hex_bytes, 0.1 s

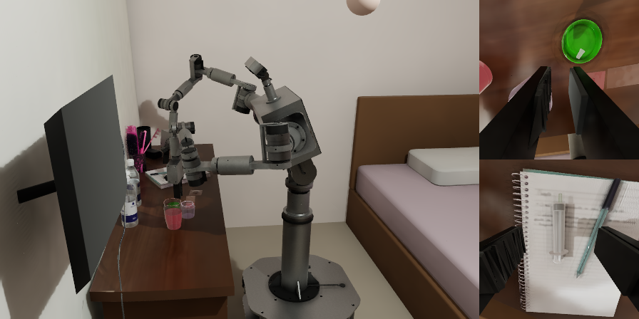R -354 753 2005, -11 99 -9, -63 0 78, 71. L -266 768 1665, 1 100 1, 11 -1 99, 18. Base. Camera 848, 0 34 94, 100 0 0

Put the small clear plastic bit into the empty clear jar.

80080080080080080000080282980C7FE7FB7E3BF3800800800
